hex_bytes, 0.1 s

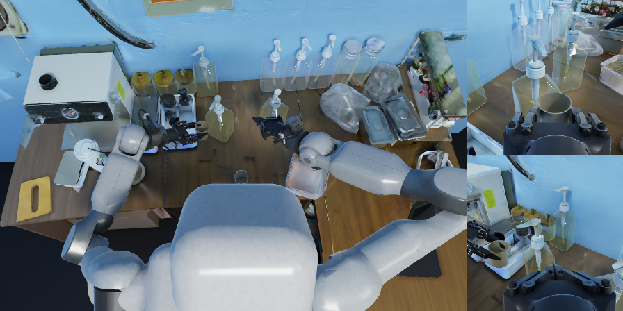R 50 1003 585, -57 53 63, 75 2 66, 0. L -141 1091 593, 74 52 44, 54 -6 -84, 46. Camera 1276, -2 91 40, 100 2 0

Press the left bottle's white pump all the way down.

8E67B78E687081C7CCFFF7EB8068037F57F17F4FFF
